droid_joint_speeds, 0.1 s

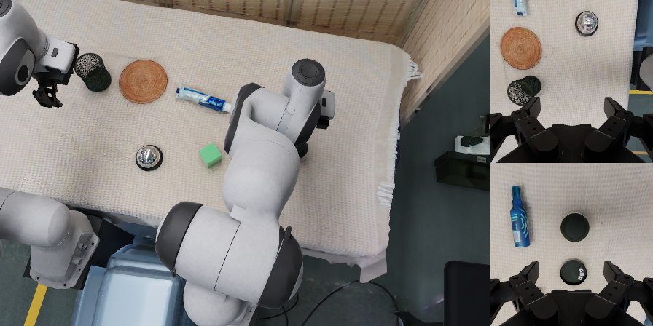R joints -5 -14 -4 -152 1 138 28, 407 -311 196, 1 2 -100, -99 -12 -2, 85. L joints 1 -40 1 -153 0 112 46, 332 261 320, -1 -1 -100, -100 -2 1, 85. Camera -52 -291 1353, 28 6 -96, 23 -97 0

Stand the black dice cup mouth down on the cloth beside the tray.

[0.01, 0.01, -0.02, 0.01, 0.00, -0.02, -0.04, 0.00, 0.00, 0.00, 0.00, 0.00, 0.00, 0.00, 0.00, 0.00]
